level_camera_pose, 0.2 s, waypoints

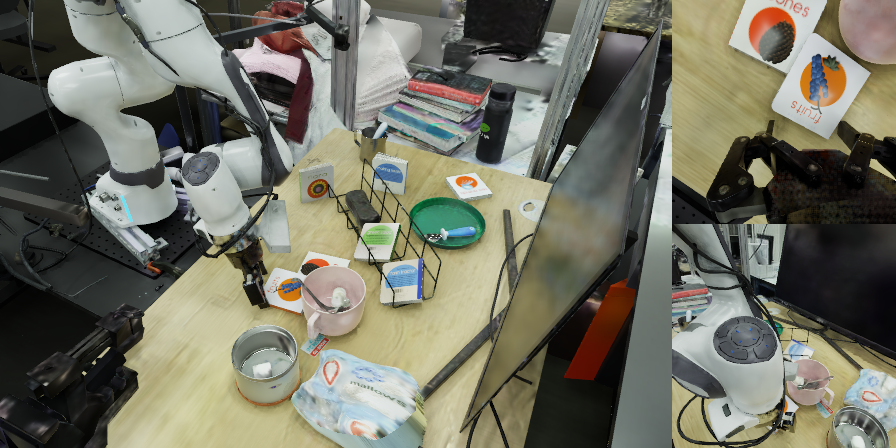R -153 824 753, 23 97 7, 15 3 -99, 89. Camera 832, 0 65 76, 100 0 0
R462706438523597507515503401089

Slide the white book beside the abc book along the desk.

R461708437523597504516501401089
